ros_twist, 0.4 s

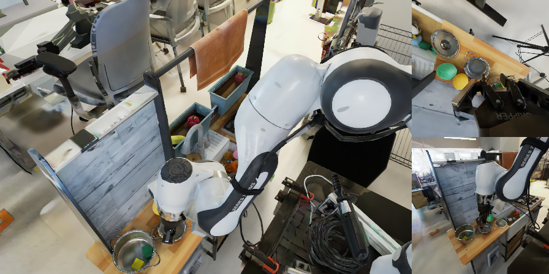R 572 234 100, 10 8 -99, -51 86 2, 45. Camera 272 441 933, 41 -53 -74, -79 -61 0

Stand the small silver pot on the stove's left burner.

twist: {linear: {x: 0.000, y: 0.000, z: 0.001}, angular: {x: 0.00, y: -0.02, z: 0.01}}
gripper: {position: 0.045}
